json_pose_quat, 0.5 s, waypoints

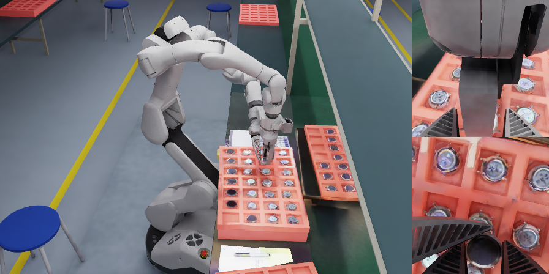R 365 -51 165, -3 4 -100, 64 -77 -5, 41. L 359 -46 170, 52 -61 -60, -76 -64 0, 54. Base. Head 0 55. Camera 868 -1489 1309, -41 72 -56, 87 50 0
{"right": {"position": [0.365, -0.051, 0.165], "rotation": [0.026, -0.940, -0.341, 0.008], "gripper": 0.041}, "left": {"position": [0.359, -0.046, 0.170], "rotation": [0.188, 0.811, -0.378, 0.406], "gripper": 0.054}, "base": [0.000, 0.000, 0.000], "head": [0.000, 0.966]}

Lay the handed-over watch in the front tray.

{"right": {"position": [0.366, -0.052, 0.166], "rotation": [0.025, -0.939, -0.344, 0.008], "gripper": 0.036}, "left": {"position": [0.353, -0.032, 0.185], "rotation": [0.188, 0.810, -0.376, 0.409], "gripper": 0.056}}
